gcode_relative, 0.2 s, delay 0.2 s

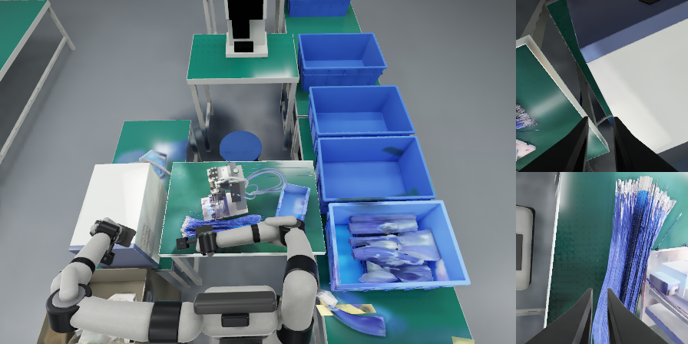R 313 166 115, 31 22 -93, 92 17 34, 12. L 310 465 187, 29 14 -95, 32 92 24, 20. Camera -90 -46 1288, 53 -2 -85, -3 -100 0

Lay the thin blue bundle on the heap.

T1 G91 G1 X-1.9 Y-3.1 Z1.4 A0.4 B0.1 C0.4 S12.9
T2 G91 G1 X0.0 Y0.0 Z0.0 A0.0 B0.0 C0.0 S20.7
